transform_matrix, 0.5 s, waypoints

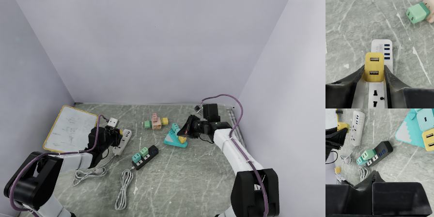R 384 -149 194, 47 64 -61, 7 -72 -69, 0. L 437 182 84, 88 -29 -39, -31 -95 0, 27. Camera -61 -64 864, 67 0 -74, 1 -100 1
right matrix: 0.879 0.073 0.471 0.384 -0.281 -0.719 0.635 -0.149 0.385 -0.691 -0.612 0.194; gripper: 0.000
left matrix: 0.368 -0.313 0.875 0.437 -0.125 -0.950 -0.287 0.182 0.921 -0.004 -0.389 0.084; gripper: 0.027

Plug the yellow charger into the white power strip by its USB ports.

right matrix: 0.879 0.072 0.471 0.384 -0.281 -0.719 0.635 -0.148 0.385 -0.691 -0.612 0.194
left matrix: 0.407 -0.311 0.859 0.435 -0.135 -0.950 -0.280 0.182 0.903 -0.002 -0.429 0.066; gripper: 0.000
